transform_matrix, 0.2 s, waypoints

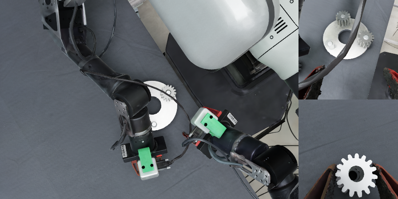R 305 146 54, 25 66 -71, 93 -36 0, 42. L 150 122 122, 23 -67 -71, -95 -32 -1, 67. Camera 290 127 1012, -9 -13 -99, -83 55 0
right matrix: 0.258 0.932 0.255 0.305 0.661 -0.363 0.657 0.146 0.705 -0.001 -0.710 0.054; gripper: 0.042
left matrix: 0.224 -0.946 0.233 0.150 -0.670 -0.323 -0.668 0.122 0.708 -0.006 -0.707 0.122; gripper: 0.067

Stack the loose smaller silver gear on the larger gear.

right matrix: 0.261 0.931 0.254 0.305 0.664 -0.364 0.654 0.145 0.701 -0.002 -0.713 0.048; gripper: 0.028
left gripper: 0.068
